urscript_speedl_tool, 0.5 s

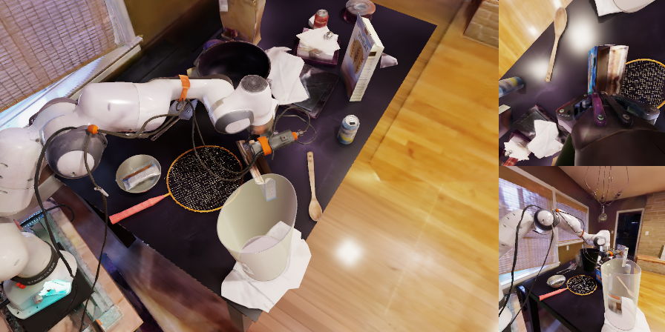R 47 993 678, 10 99 4, -93 11 -36, 2. Camera 1174, 0 85 53, 100 0 0

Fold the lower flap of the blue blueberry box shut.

speedl(in_tool([-0.001, 0.002, 0.001, 0.00, -0.01, 0.00]), a=5)
rq_move(206)
